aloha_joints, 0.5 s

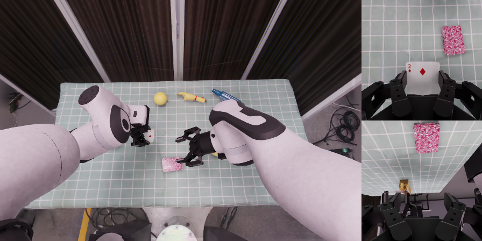R joints -10 5 25 -146 74 125 -4, 379 21 155, -14 81 -58, -99 -12 7, 70. L joints 32 3 -38 -147 -34 146 63, 440 158 115, -1 -34 -94, -100 -8 3, 51. Camera 189 -4 894, 39 4 -92, 9 -100 0
[0.556, 0.052, -0.668, -2.564, -0.590, 2.555, 1.098, 0.60, -0.171, 0.088, 0.440, -2.544, 1.288, 2.176, -0.067, 0.82]

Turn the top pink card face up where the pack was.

[0.298, 0.236, -0.452, -2.550, 0.250, 2.750, 0.325, 0.41, -0.047, 0.013, 0.537, -2.590, 0.926, 2.481, 0.411, 0.82]
